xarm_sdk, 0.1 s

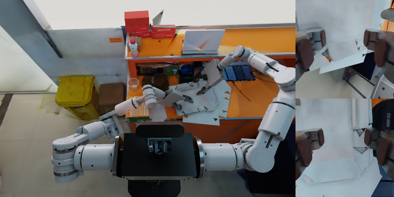R 592 -348 102, 4 30 -95, 99 9 7, 101. L 465 -247 61, 12 -66 -74, 13 -73 67, 100. Camera -125 28 1280, 47 2 -88, 0 -100 -2
right.set_servo_cartesian([591.8, -347.5, 102.4, 175.7, -17.3, 96.6])
right.set_gripper_position(848)
left.set_servo_cartesian([464.5, -247.5, 61.1, 138.1, 0.1, 10.0])
left.set_gripper_position(834)

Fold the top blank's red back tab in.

right.set_servo_cartesian([593.5, -360.2, 101.2, 175.1, -18.3, 96.8])
right.set_gripper_position(844)
left.set_servo_cartesian([464.3, -247.7, 61.2, 138.1, 0.2, 10.1])
left.set_gripper_position(850)
